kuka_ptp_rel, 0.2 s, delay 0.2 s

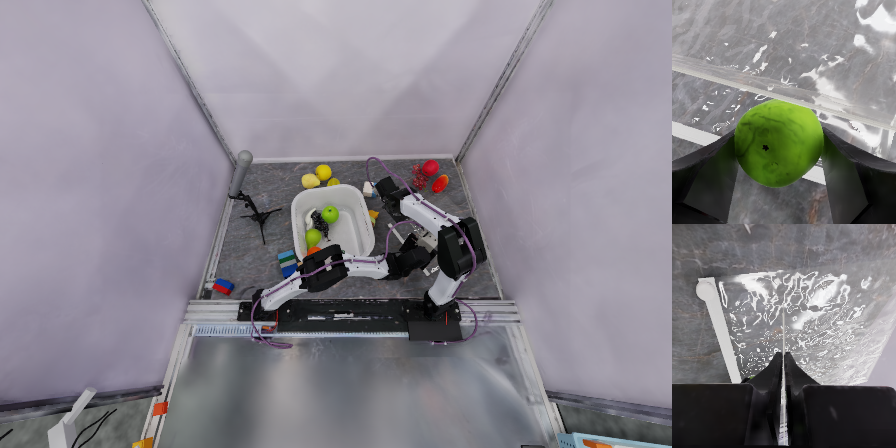R joints 25 100 73 -48 28 -11, 343 -237 104, 42 -32 -85, 42 -76 50, 2. L joints -76 140 101 11 -31 -13, 229 -288 50, 68 -61 -41, -68 -73 -4, 63. Camera -165 11 957, 49 3 -87, 1 -100 -3

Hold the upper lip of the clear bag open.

R: PTP_REL {A1 2.13, A2 -0.13, A3 0.80, A4 -1.71, A5 3.98, A6 1.35}
R: GRIP(0.0)
L: PTP_REL {A1 -0.06, A2 0.52, A3 -0.31, A4 3.41, A5 -0.56, A6 0.98}
L: GRIP(22.2)
